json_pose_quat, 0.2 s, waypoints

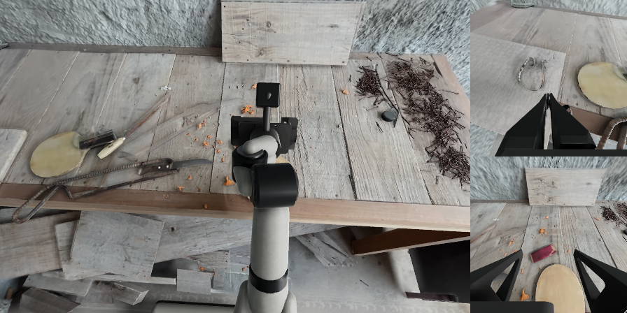R 670 -241 187, 87 0 -50, 0 -100 0, 89. L 546 522 90, 77 21 -60, 27 -96 1, 6. Base. Camera 334 -206 624, 48 4 -88, 5 -100 -2
{"right": {"position": [0.670, -0.241, 0.187], "rotation": [0.001, -0.865, 0.001, -0.502], "gripper": 0.089}, "left": {"position": [0.546, 0.522, 0.090], "rotation": [0.059, -0.885, -0.123, -0.445], "gripper": 0.006}, "base": [0.000, 0.000, 0.000]}

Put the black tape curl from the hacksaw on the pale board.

{"right": {"position": [0.670, -0.241, 0.188]}, "left": {"position": [0.543, 0.532, 0.088], "rotation": [0.062, -0.884, -0.130, -0.445], "gripper": 0.000}, "base": [0.000, 0.000, 0.001]}
